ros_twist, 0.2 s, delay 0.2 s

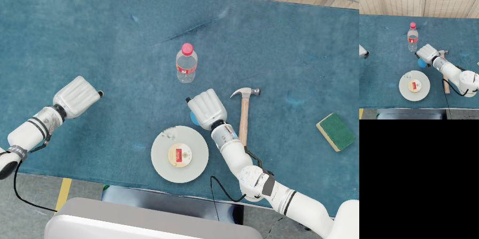R 433 -63 104, -20 22 -96, 72 69 1, 54, tips -36 92 124, -53 138 138, -39 79 76, -54 83 61, -64 75 55. L 412 267 148, 2 3 -100, 77 -64 0, 42, tips -3 85 133, 13 123 148, 18 84 88, 28 75 78, 50 74 68. Camera 225 -26 1107, 18 2 -98, 13 -99 0

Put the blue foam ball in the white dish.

right_twist: {linear: {x: -0.097, y: 0.060, z: -0.038}, angular: {x: -0.01, y: -0.01, z: 0.86}}
right_gripper: {position: 0.049}
right_thumb: {thumb_x: 0.000, thumb_y: 0.000, thumb_z: 0.000}
right_index: {index_x: 0.000, index_y: 0.000, index_z: 0.000}
right_middle: {middle_x: 0.000, middle_y: 0.000, middle_z: 0.000}
right_ring: {ring_x: 0.000, ring_y: 0.000, ring_z: 0.000}
right_little: {little_x: 0.000, little_y: 0.000, little_z: 0.000}
left_twist: {linear: {x: 0.000, y: 0.000, z: 0.000}, angular: {x: 0.00, y: 0.00, z: 0.00}}
left_gripper: {position: 0.046}
left_thumb: {thumb_x: 0.000, thumb_y: 0.000, thumb_z: 0.000}
left_index: {index_x: 0.000, index_y: 0.000, index_z: 0.000}
left_middle: {middle_x: 0.000, middle_y: 0.000, middle_z: 0.000}
left_ring: {ring_x: 0.000, ring_y: 0.000, ring_z: 0.000}
left_little: {little_x: 0.000, little_y: 0.000, little_z: 0.000}
